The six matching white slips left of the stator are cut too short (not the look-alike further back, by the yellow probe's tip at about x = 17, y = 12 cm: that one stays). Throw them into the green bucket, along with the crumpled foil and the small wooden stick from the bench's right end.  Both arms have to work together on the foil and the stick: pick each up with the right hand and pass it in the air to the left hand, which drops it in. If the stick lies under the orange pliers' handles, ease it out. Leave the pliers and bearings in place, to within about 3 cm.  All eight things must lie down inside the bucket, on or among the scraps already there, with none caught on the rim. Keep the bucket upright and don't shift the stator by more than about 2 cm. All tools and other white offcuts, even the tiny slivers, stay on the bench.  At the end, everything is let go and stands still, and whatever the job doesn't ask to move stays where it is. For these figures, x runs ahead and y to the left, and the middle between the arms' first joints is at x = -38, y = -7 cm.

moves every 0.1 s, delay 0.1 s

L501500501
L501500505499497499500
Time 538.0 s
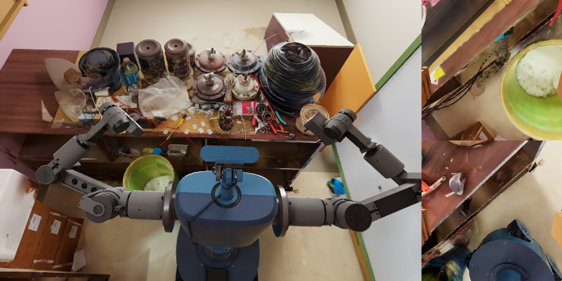C562 R620749391499596527571520432068 L416746399503595531574519435068

L504500511498493498500
L508500516497491498500
L512500520496489498500
L517501523495486497500
L522503524495484496500
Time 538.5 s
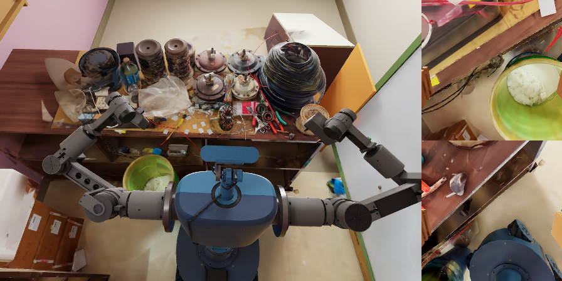C562 R620749391499596527571520432068 L422745409503596527586511451068

L527505525494483496500
L532507525494481497500
L538510523494480497500
L542513520494480497500
L544515516494480497500
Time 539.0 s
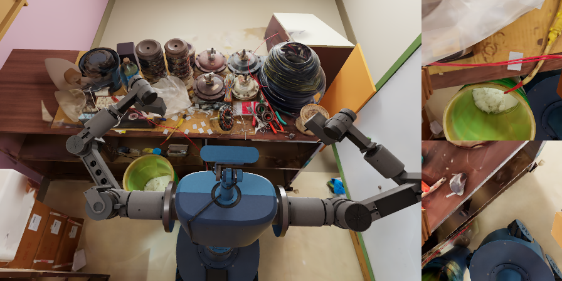C562 R620749391499596527571520432068 L441749421502598517599500486068

L546517511493480498500
L547519506493480498500
L547520501494481499500
L545520498495482499500
L542519494495484500500
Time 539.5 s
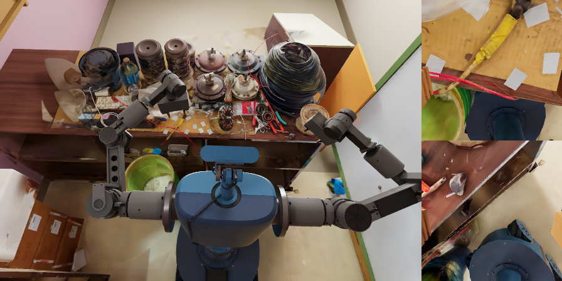C562 R620749391499596527571520432068 L466758424502600507597497525068

L537518491495486500500
L532516490496488500500
L525513491497490500500
L518510492497493501500
L509506494498496501500
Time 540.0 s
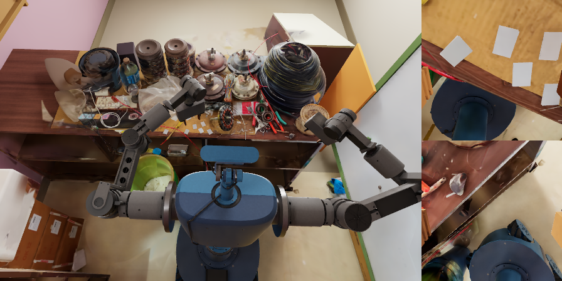C562 R620749391499596527571520432068 L481765419501600501589498545068

L503503497
hold
L498501499
L498501499
L498501499
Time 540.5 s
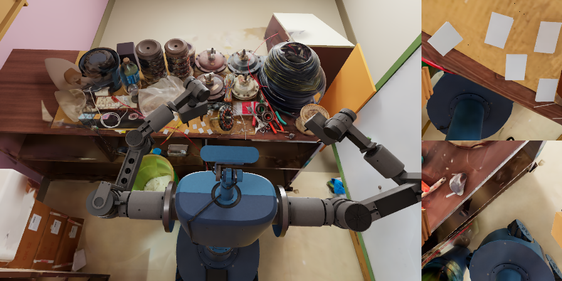C562 R620749391499596527571520432068 L483765418501600501589499547068

hold
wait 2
L502506500500500500462
L505511500500500500462
L507512499500500500486
L507512499
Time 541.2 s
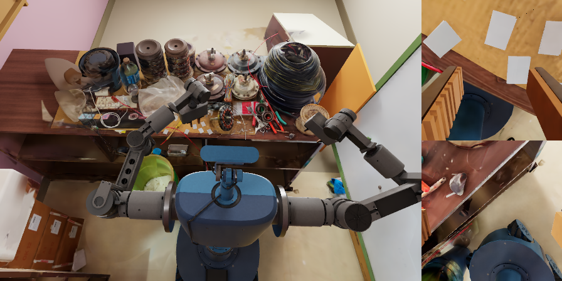C562 R620749391499596527571520432068 L483769418500600500588500547033

L506512499
L506512499
L506513499
L506513498
L506512498
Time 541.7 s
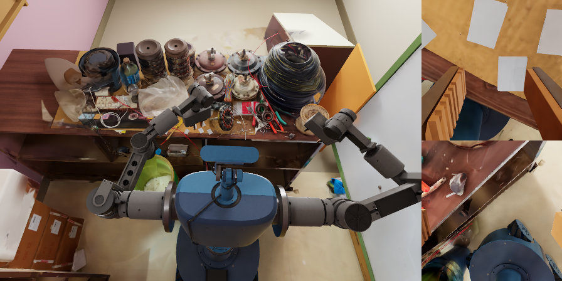C562 R620749391499596527571520432068 L486775418500600500588500547032

L506512499
L504507500
L504506499
L505508499
L504508499
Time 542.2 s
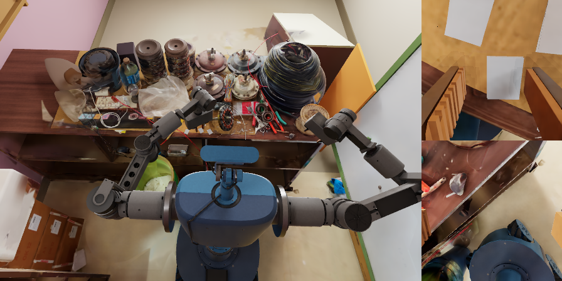C562 R620749391499596527571520432068 L489780417500600500588500547032

L502506500
L501504500
L501502500500499500469
L500501500500499500469
L500501499500500500482
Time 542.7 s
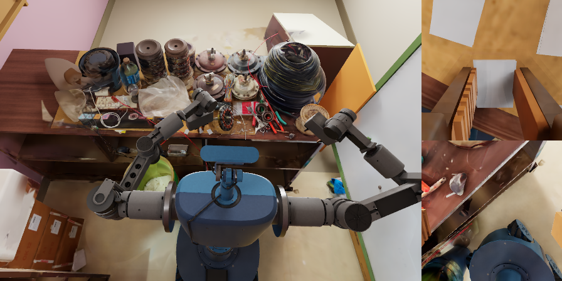C562 R620749391499596527571520432068 L489782417500600500588500547019

L500500500500500500482
L500500500500500499482
L501495500
L500490500
L500488498
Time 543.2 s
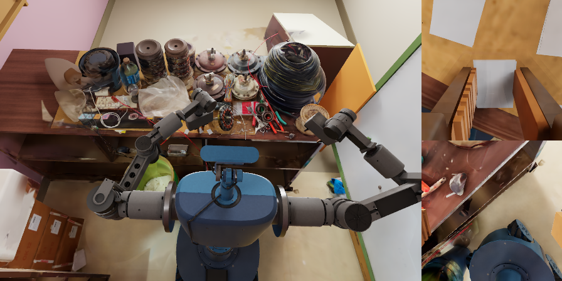C562 R620749391499596527571520432068 L489780417501600500588499548019

L499487498
L498487498
L498487497
L499492499
L500498500
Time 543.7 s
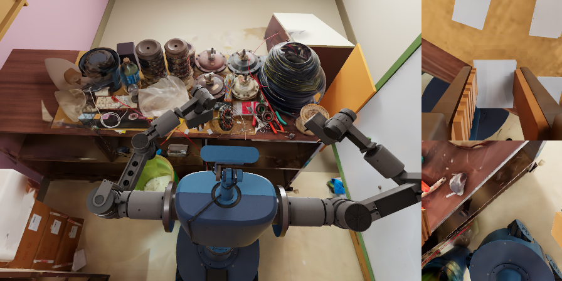C562 R620749391499596527571520432068 L489774416501600501588499547019

hold
hold
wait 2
L498499500
L495499500499501500490
L489499499499503500490
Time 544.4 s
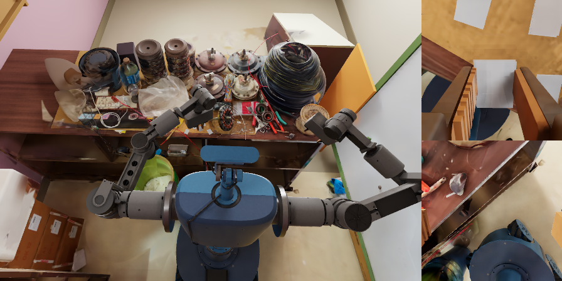C562 R620749391499596527571520432068 L489774416501600500588499547019

L484498497499504500490
L478497496498504500490
L474497494498505500490
L470497491498506499490
L467497487497507499490
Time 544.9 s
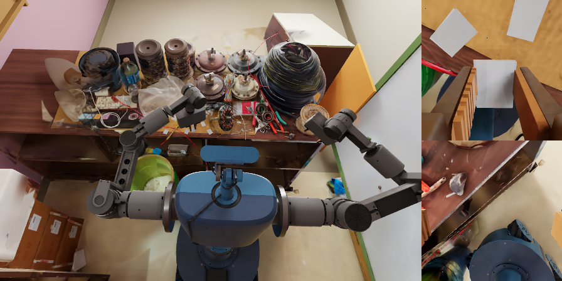C562 R620749391499596527571520432068 L477773413501600497593500538019

L464497482497507499490
L462497477497507500490
L460497473497508500490
L461498469497508499490
L462500465497508499490
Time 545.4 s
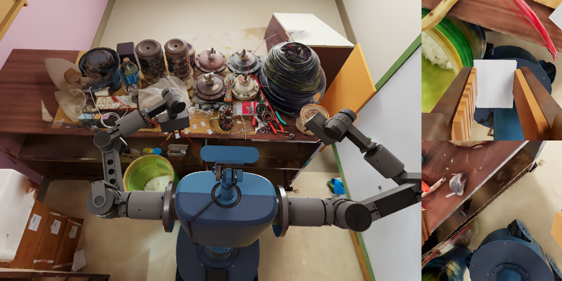C562 R620749391499596527571520432068 L457771400501600491597501523019

L464500462497508500490
L466500461497507500490
L470501460497506500490
L474502461498506500490
L478502464498506500490
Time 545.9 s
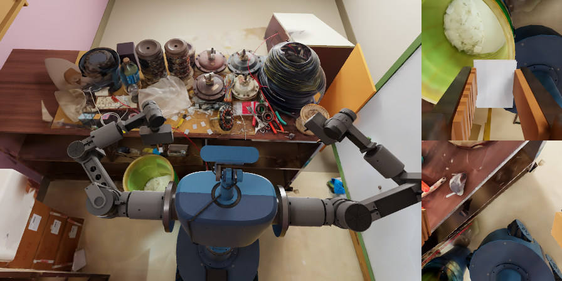C562 R620749391499596527571520432068 L439772380499599486600503509019

L482502468498505500490
L486502473498504500490
L490502480
L494501489499501499490
L498500496
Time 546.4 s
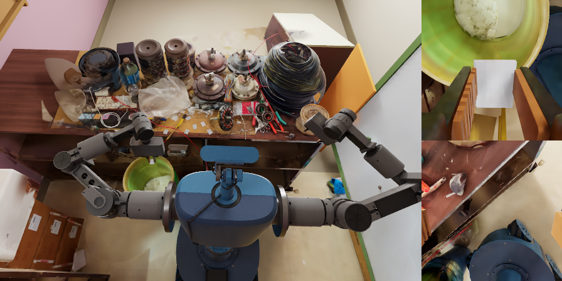C562 R620749391499596527571520432068 L432773368498599483600502503019

hold
hold
hold
hold
L500500500500500501516
L500499500501500500516
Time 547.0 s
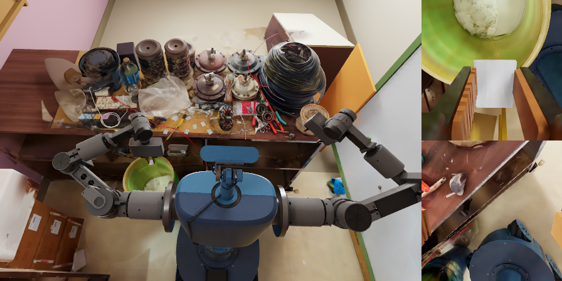C562 R620749391499596527571520432068 L432773368498598483600502503027

L500499500500500500507
hold
hold
hold
L501499503501501500500
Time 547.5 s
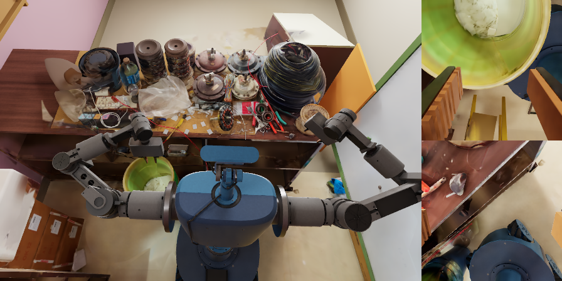C562 R620749391499596527571520432068 L432773368498599483600502503035

L504499511501502499500
L509498522501504499500
L515496532502506499500
L520495539503507498500
L524495543504508498500
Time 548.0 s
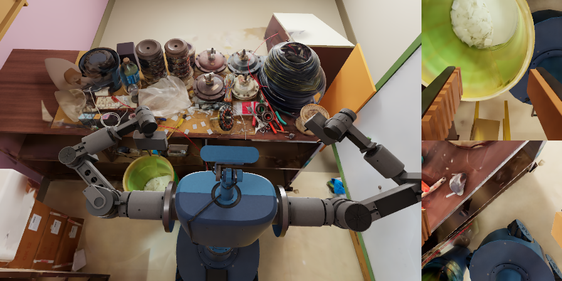C562 R620749391499596527571520432068 L438771381499599486600500494035

L528495545504509498500
L531496545504510499500
L534496543504510499500
L535496539504510499500
L534497534504509500500
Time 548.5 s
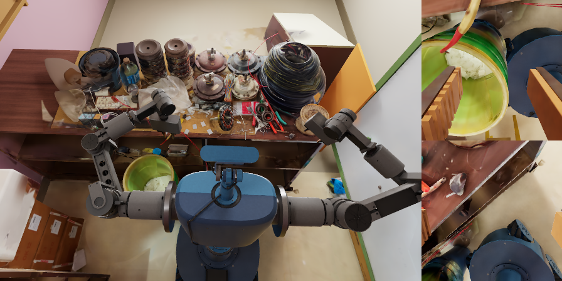C562 R620749391499596527571520432068 L455768404501600494597498476035

L532498528504508500500
L529499522503508500500
L524499517503507500500
L518499512502504500500
L511499506501502500500
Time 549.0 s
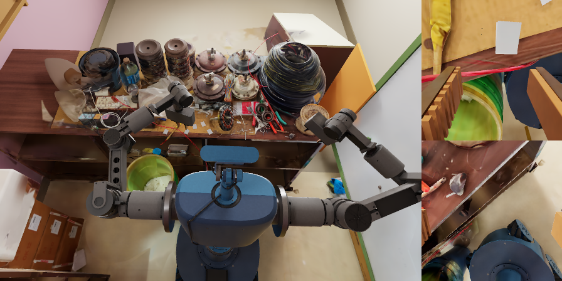C562 R620749391499596527571520432068 L469767415501600500593499464035

L505500502
hold
hold
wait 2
L500506500
L500511500
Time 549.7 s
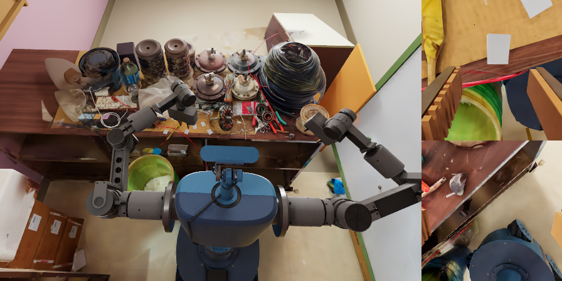C562 R620749391499596527571520432068 L470768415501600500593500463035

L500513500
L501513500
L501513500
L501513501
L500513501
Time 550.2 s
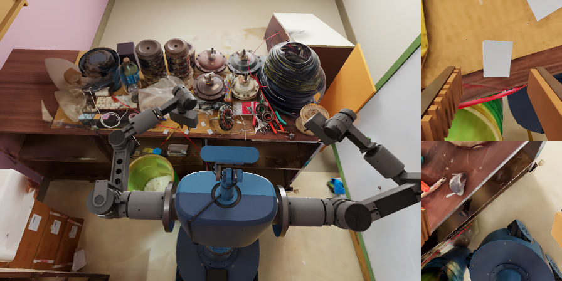C562 R620749391499596527571520432068 L471775415501600500593499462035

L500513500
L501513500
L501513500
L500509500
L500505500
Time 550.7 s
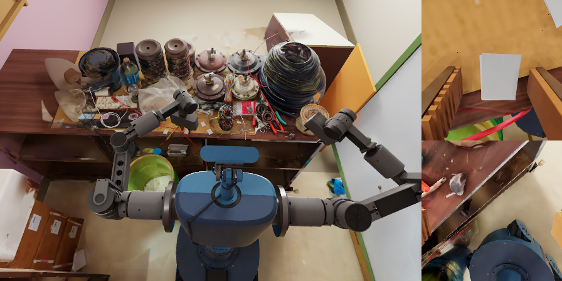C562 R620749391499596527571520432068 L471781415501600500593499463035

L500502500500500500465
L500501500500501500465
L501500499500501500483
L501498499500500500483
L500499500500500500483
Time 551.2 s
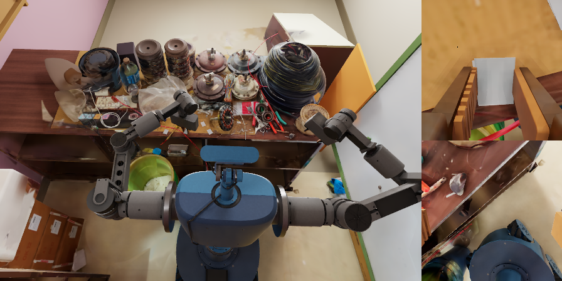C562 R620749391499596527571520432068 L471781416500600500592500462019

L500495500
L500489500
L500487500
L500487500
L500487500
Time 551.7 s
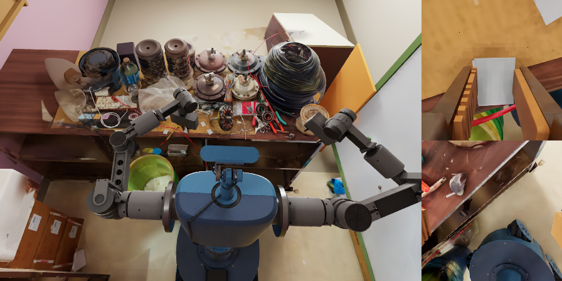C562 R620749391499596527571520432068 L471777415501600500592500462019

L500486500
L500486500
L500487500
L500487500
L500487500
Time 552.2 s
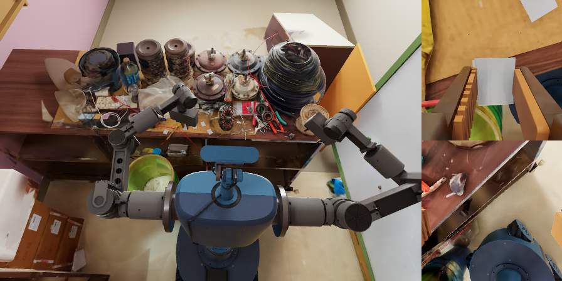C562 R620749391499596527571520432068 L471770415501600500593500462019

L501487500
L501486500
L500492500
hold
hold
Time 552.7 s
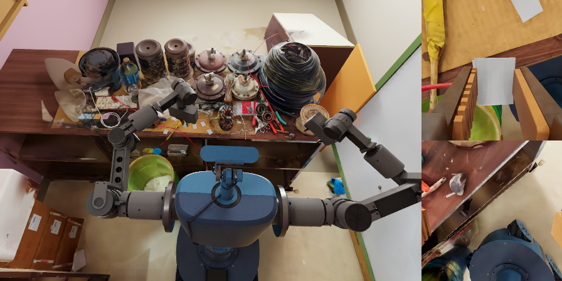C562 R620749391499596527571520432068 L471765416501600501593500462019

hold
L498501498499499500490
L493503492498496500490
L487505485496493501490
L480508478495490502490
L474510470494488502490
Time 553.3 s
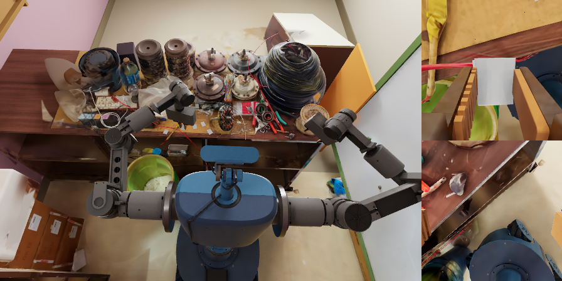C562 R620749391499596527571520432068 L466767410499600496596500472019

L469510464492487503490
L467510459491485504490
L466511454492484505490
L465510451492485506490
L466508451492486506490
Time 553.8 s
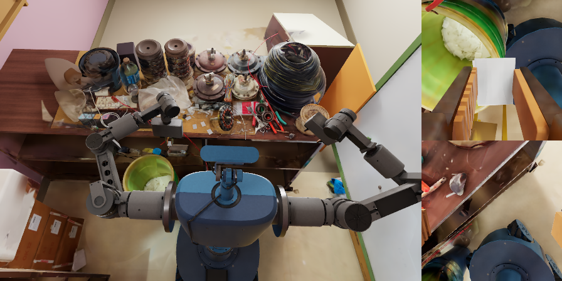C562 R620749391499596527571520432068 L448772387494598480600506499019

L469507452493487507490
L473506456495488507490
L478504462496490505490
L483503471496493504490
L490502484498496503490
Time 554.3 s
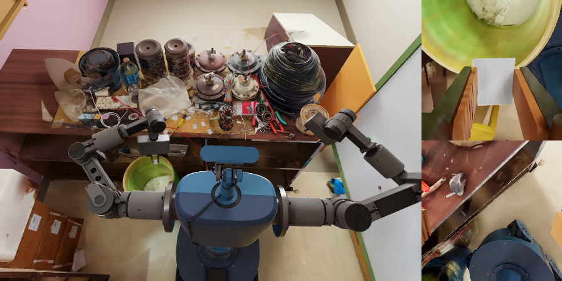C562 R620749391499596527571520432068 L434775366488594469597518518019

L497500494
hold
hold
hold
hold
L499500500500500500514
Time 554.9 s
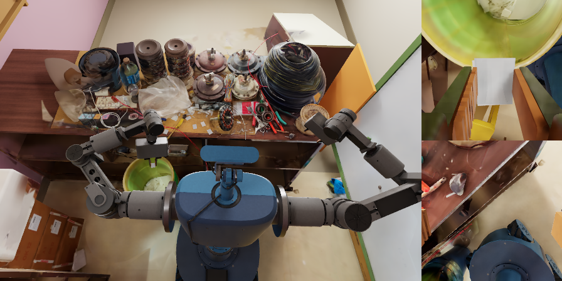C562 R620749391499596527571520432068 L434775365488594469596519519019

L499499500500500500513
hold
hold
hold
hold
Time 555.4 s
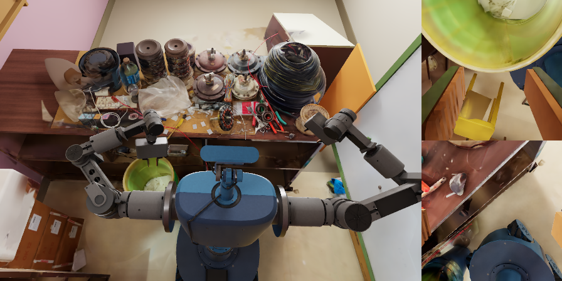C562 R620749391499596527571520432068 L433775365488594468596519519032

L501500502
L505500509501500499500
L510501517502500498500
L515501525503500498500
L519501532503500498500
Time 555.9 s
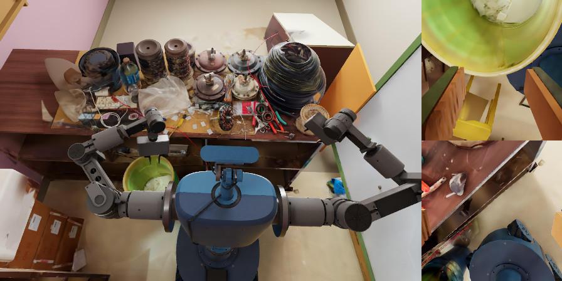C562 R620749391499596527571520432068 L437775371490595470596517520032

L523501537504500497500
L526501540505500497500
L528501542506500497500
L530501543506500497500
L532501543507500497500
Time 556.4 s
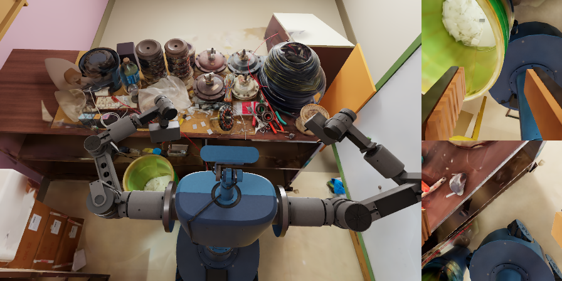C562 R620749391499596527571520432068 L450776390495598478597510522032

L533501541507500498500
L532501539507500498500
L531500536507501499500
L529500532507501499500
L527500528506500499500
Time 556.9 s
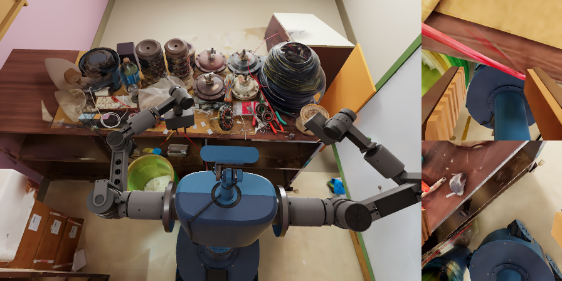C562 R620749391499596527571520432068 L469776412499600492598502522032

L523500524506500500500
L521500519505501500500
L517500515504501500500
L514500511504501500500
L510500507503501500500
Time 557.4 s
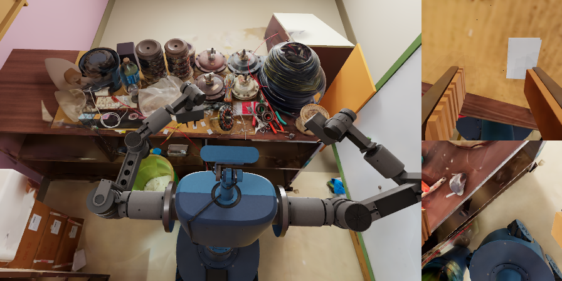C562 R620749391499596527571520432068 L479776422500600501598500521032

L505500504
L502499502
hold
hold
hold
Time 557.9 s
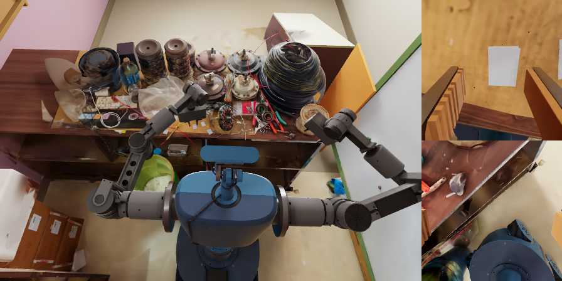C562 R620749391499596527571520432068 L480776423500600502598499521032

hold
L502505499
L503510499499500500500
L504512499
L504510499498500499500
L502507499
L502505499
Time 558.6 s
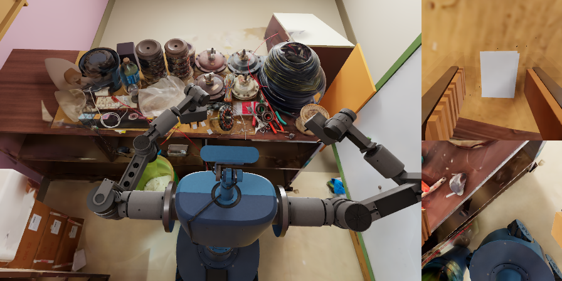C562 R620749391499596527571520432068 L481781423501600500598499521032

L501504500
L500502500500500500468
L500500500500500500468
L500500500500500500483
L501500500500500500483
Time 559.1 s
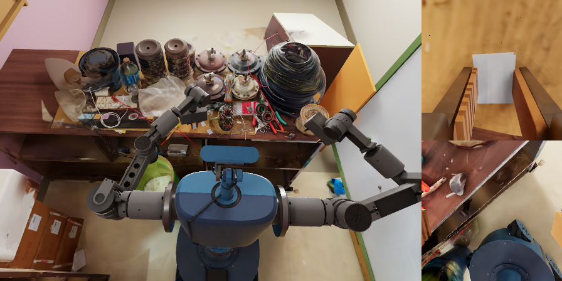C562 R620749391499596527571520432068 L481781423500600500598500520018

L500500500500500500483
L500495500
L500489500
L500487499
L499487498
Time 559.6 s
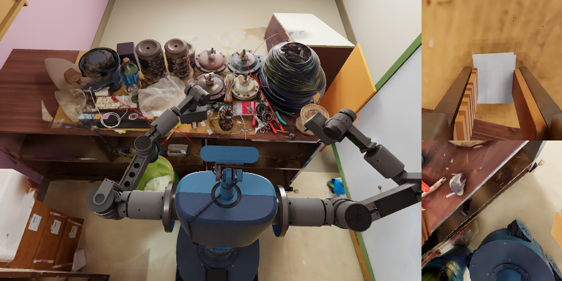C562 R620749391499596527571520432068 L482779422501600500598499520018

L498487497
L498487498
L498492499
L499498500
hold
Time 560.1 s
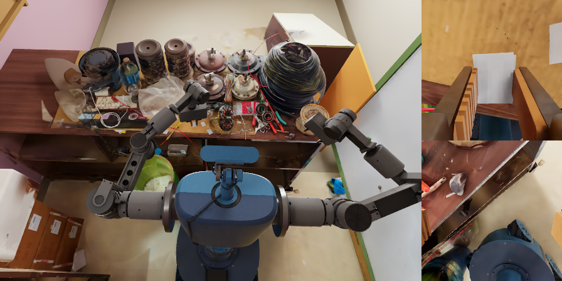C562 R620749391499596527571520432068 L481774421501600500598499520018

hold
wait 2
L499500500
L495500499
L489500497499500500490
L483500496498501500490
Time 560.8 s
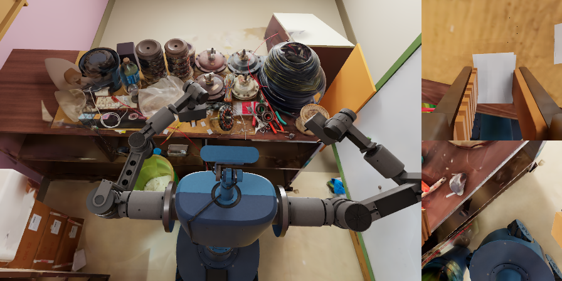C562 R620749391499596527571520432068 L479774421501600500598499520018

L479500494497501499490
L474500490496501499490
L469500486496502499490
L466501482496502499490
L464501478496501499490
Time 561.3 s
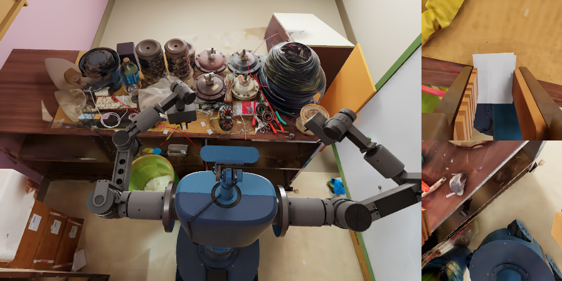C562 R620749391499596527571520432068 L465774415502600493599499516018

L463501473495501500490
L462501469495502500490
L463502465495502499490
L465502461495502499490
L467502459495502500490
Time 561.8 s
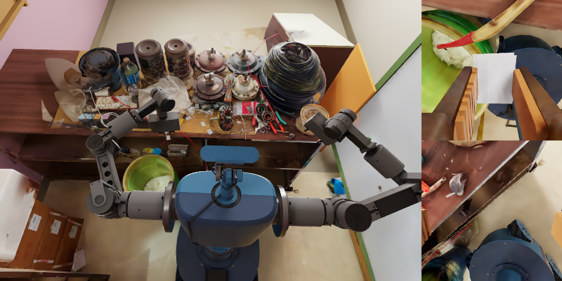C562 R620749391499596527571520432068 L446775398502599484599500512018

L470502458496502500490
L473502459496502500490
L477502462496501500490
L482501466497501500490
L486501471
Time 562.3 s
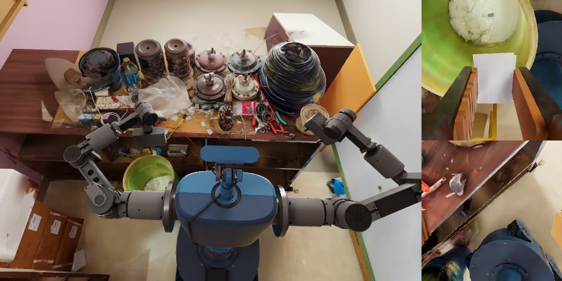C562 R620749391499596527571520432068 L432776378501597477600501508018

L490501479498500500490
L494501488
L498500495
hold
hold
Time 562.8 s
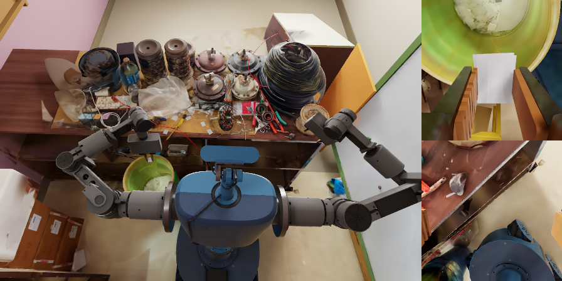C562 R620749391499596527571520432068 L429776372501597475600501508018

hold
hold
L500500500500500500521
L500499500500501500521
L500499500500501500509
hold
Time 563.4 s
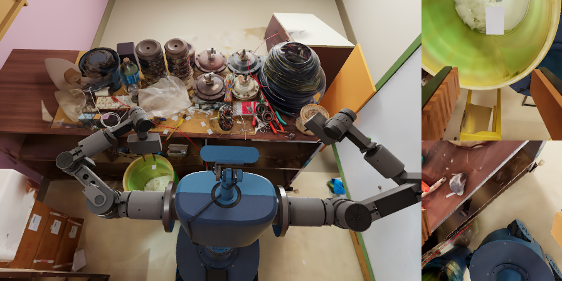C562 R620749391499596527571520432068 L429776372501597475600502508038

hold
hold
L501500502500499500500
L505500507500497500500
L511499514501494500500
